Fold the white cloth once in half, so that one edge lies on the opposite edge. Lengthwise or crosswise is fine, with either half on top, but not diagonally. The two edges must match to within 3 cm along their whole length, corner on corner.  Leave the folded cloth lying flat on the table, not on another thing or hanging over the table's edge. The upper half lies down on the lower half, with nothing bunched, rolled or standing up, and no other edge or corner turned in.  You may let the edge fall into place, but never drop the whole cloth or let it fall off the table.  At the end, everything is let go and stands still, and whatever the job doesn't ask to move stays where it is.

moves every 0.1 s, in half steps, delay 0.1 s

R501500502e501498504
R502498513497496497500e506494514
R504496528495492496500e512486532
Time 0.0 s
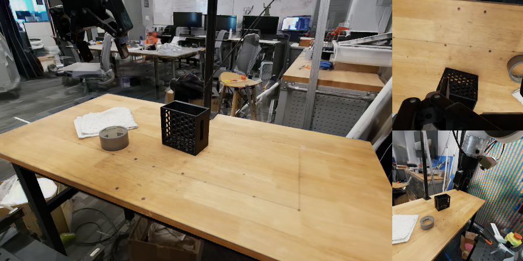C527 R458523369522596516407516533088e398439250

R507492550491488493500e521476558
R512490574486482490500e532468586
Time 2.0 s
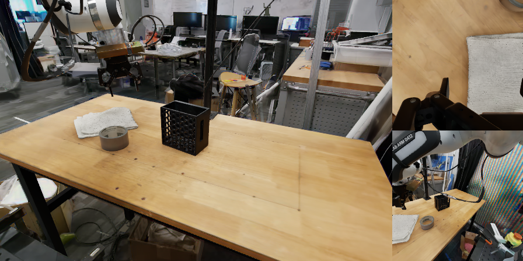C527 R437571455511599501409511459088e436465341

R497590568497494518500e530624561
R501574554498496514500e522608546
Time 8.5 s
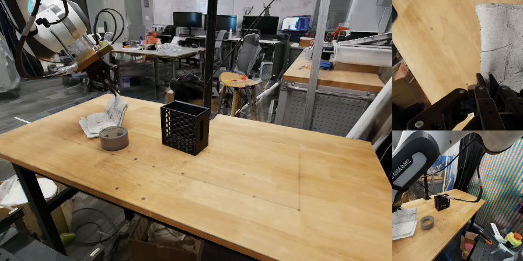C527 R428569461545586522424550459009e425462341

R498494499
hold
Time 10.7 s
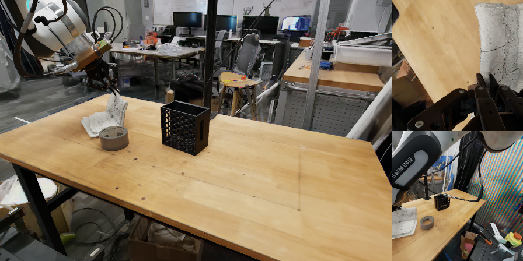C527 R428568461545586523424550459009e425461341

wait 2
R474494490505498489490
R447488481512496479490
R431486472516494473490
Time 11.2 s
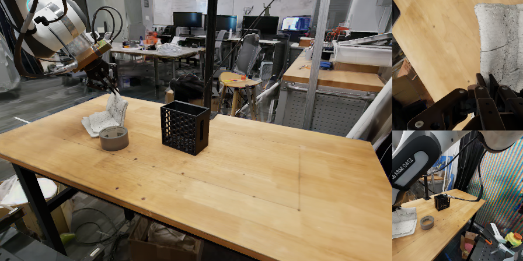C527 R427568461546585525425553459009e425461341

R422494453516494467490
R428496438516494465490
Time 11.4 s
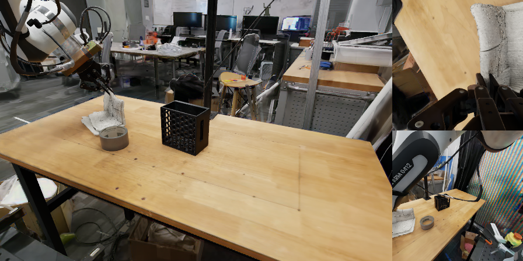C527 R420568461550581530429558460009e421461341

R446494435516496467490
R455506433517498470490
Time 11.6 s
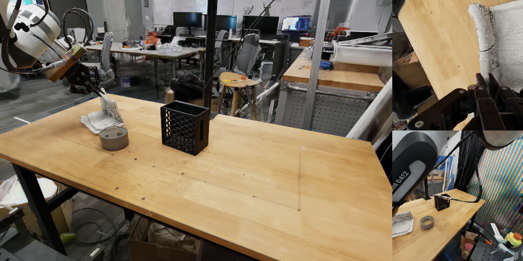C527 R412569459555576534435565461009e417461341

R460516435516498471490
R469522441513498475490
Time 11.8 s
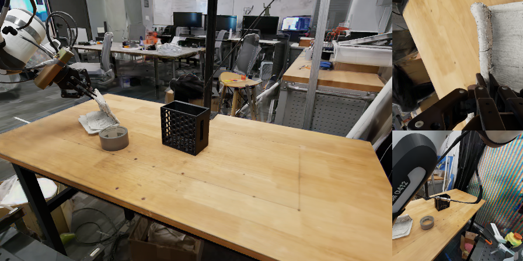C527 R407571456560571538440571462009e413460341

R468534443512498479490
R469546448510498480490
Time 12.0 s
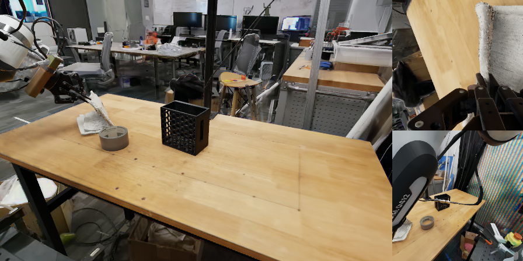C527 R403573452563566541445575464009e410460341

R475546455509500484490
R478554460506502487490
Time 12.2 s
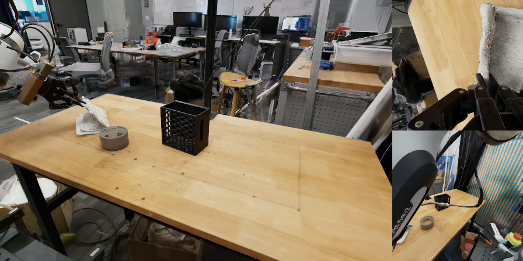C527 R399577449565563544448578465009e407461342

R481556465505502489490
R489546474505502491490
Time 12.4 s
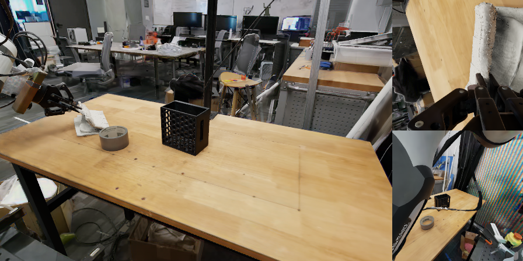C527 R396581447566561545450580466009e405463343

R495538480504502493490
R502520486502502494530
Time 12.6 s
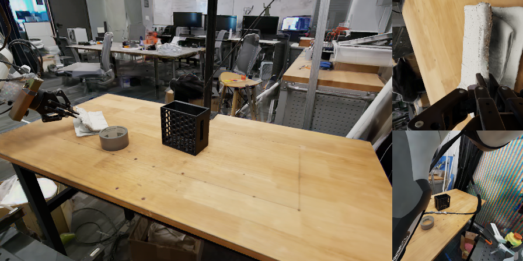C527 R394585445566560545451580467009e403465344

R509506492502504494530
R510494495502504494529
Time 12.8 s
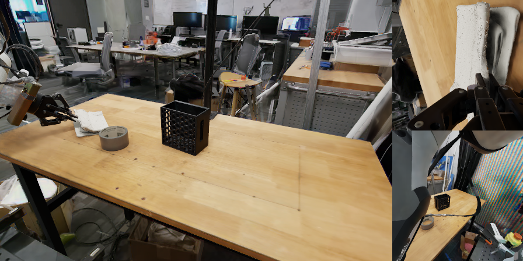C527 R393588444566559545451580466015e403466345

R508490494504504495520
R496476486498502501515
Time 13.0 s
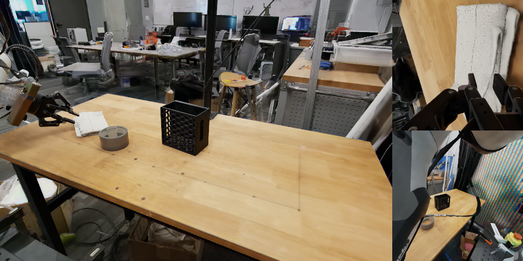C527 R393588444567559545451581467033e403467345

R485462479493502509506
R479432473484502520531
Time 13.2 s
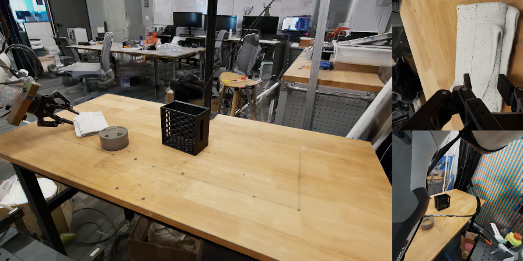C527 R392587444566559545451580467041e402466345

R476404468477502531527
R489376472471500537540
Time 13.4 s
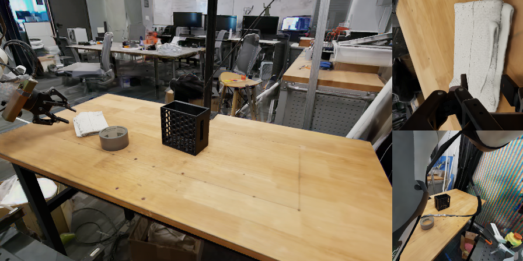C527 R389584443564564543446577465051e403464343

R504360472469498541532
R518362472467498543523
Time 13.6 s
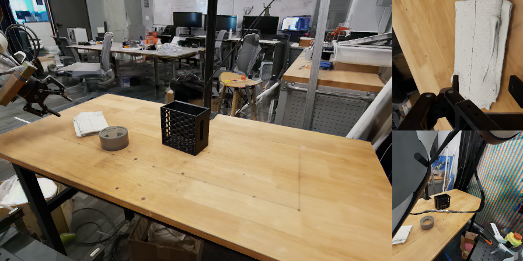C527 R387575444557573538438569461070e407459339

R525372472467496543514
R525398472470496539505
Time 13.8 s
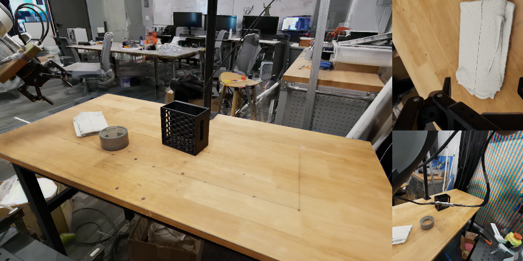C527 R388565444548582532431558457086e411453334

R520422474473496538500
R510456478480496526500
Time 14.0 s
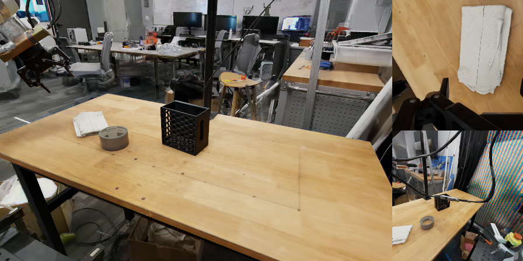C527 R390556443540588526425547453088e415450330

R501480482487496515500
R494496484494496507500
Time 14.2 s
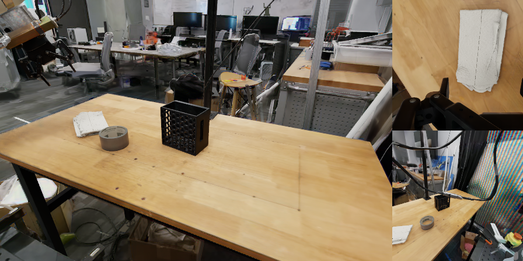C527 R391552443534591522423541451088e416448328

R490502483495496505500
R492502483495496503500
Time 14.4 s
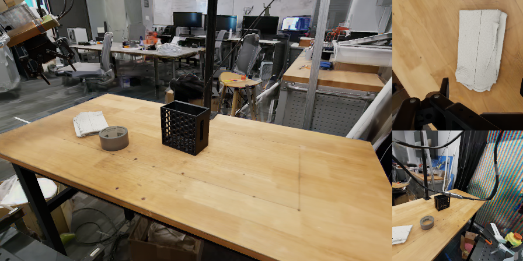C527 R391552443533592522423540450088e417448328

R497504482495498503500
R500502485
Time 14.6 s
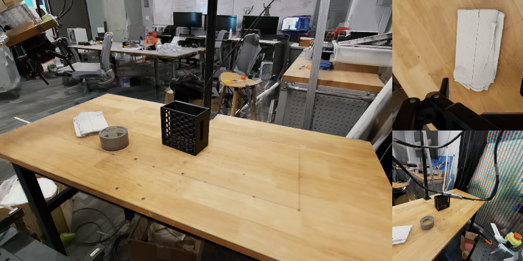C527 R390552443532592521423538450088e417448328

R503502488
R505498491
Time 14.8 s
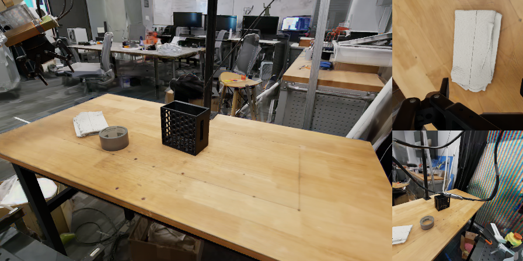C527 R390553442531593520423537449088e417448328

R506496493
R505494495
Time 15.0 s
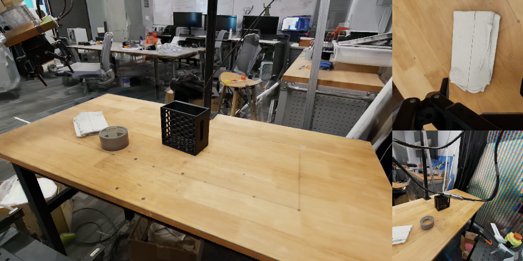C527 R390553441531593520423537449088e417448327

R505496497
R504498499
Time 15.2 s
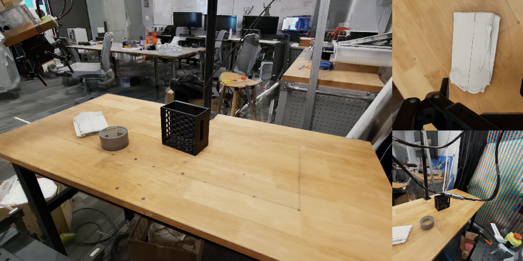C527 R390553441531593520423537449088e417447327

hold
hold
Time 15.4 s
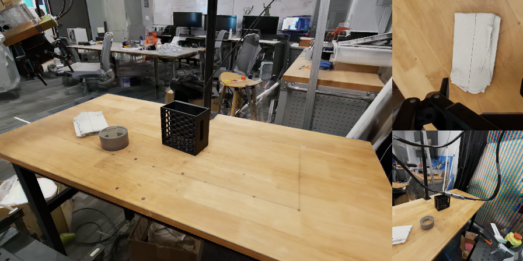C527 R390552441532593520423537449088e417447327

hold
hold
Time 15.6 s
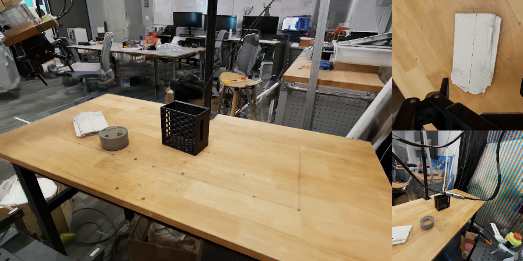C527 R391552441532593520423537449088e417447326

hold
hold
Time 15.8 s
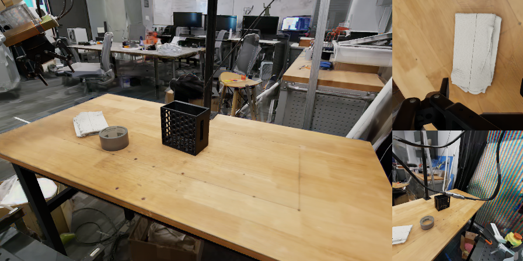C527 R391552441532593520423537449088e417447326

hold
hold
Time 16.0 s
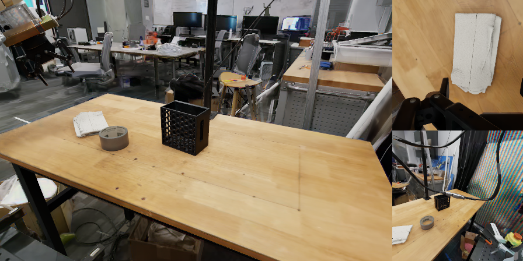C527 R391552441532593520423537449088e417447326

hold
hold
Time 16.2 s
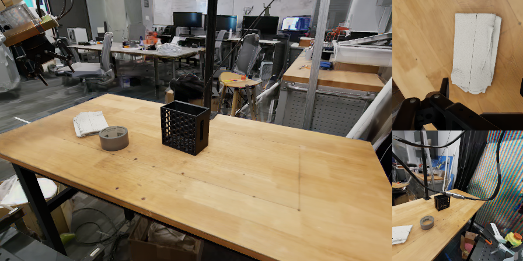C527 R391552441532593520423537449088e417447326

hold
hold
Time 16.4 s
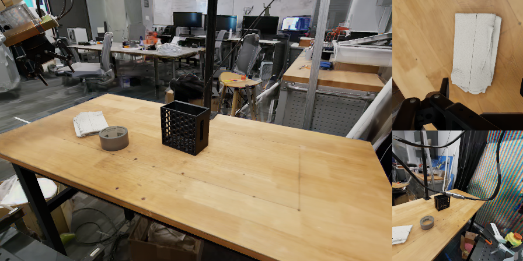C527 R391552441532593520423537449088e417447326

hold
hold
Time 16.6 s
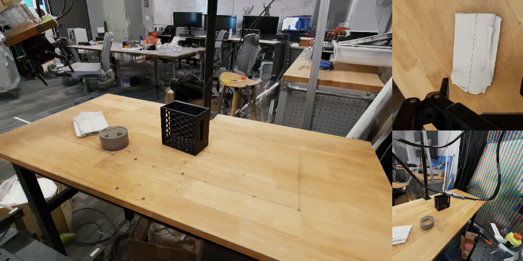C527 R390552441532593520423537449088e417447326

done
